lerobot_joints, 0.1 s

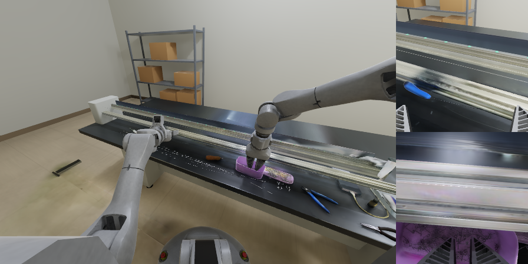R joints 24 -43 -135 -90 169 -18 -51, 319 -255 34, 18 -7 -98, -39 -92 0, 17. L joints 67 -1 1 -103 1 55 0, 520 213 139, 91 -1 -42, -2 -100 0, 119. Base. Camera -234 26 574, 87 0 -50, 0 -100 -1
{"right_j1.pos": 23.6, "right_j2.pos": -42.7, "right_j3.pos": -135.2, "right_j4.pos": -90.2, "right_j5.pos": 169.1, "right_j6.pos": -17.9, "right_j7.pos": -50.8, "right_grip.pos": 14, "left_j1.pos": 67.2, "left_j2.pos": -1.1, "left_j3.pos": 1.1, "left_j4.pos": -103.0, "left_j5.pos": 1.0, "left_j6.pos": 55.1, "left_j7.pos": -0.1, "left_grip.pos": 99, "forward.pos": 0.0, "left.pos": 0.0, "turn_left.pos": 0.0}

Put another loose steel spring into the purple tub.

{"right_j1.pos": 23.6, "right_j2.pos": -42.7, "right_j3.pos": -135.3, "right_j4.pos": -90.2, "right_j5.pos": 169.1, "right_j6.pos": -17.9, "right_j7.pos": -50.8, "right_grip.pos": 17, "left_j1.pos": 67.2, "left_j2.pos": -1.1, "left_j3.pos": 1.1, "left_j4.pos": -103.0, "left_j5.pos": 1.0, "left_j6.pos": 55.1, "left_j7.pos": -0.1, "left_grip.pos": 99, "forward.pos": -0.1, "left.pos": -0.1, "turn_left.pos": 0.0}
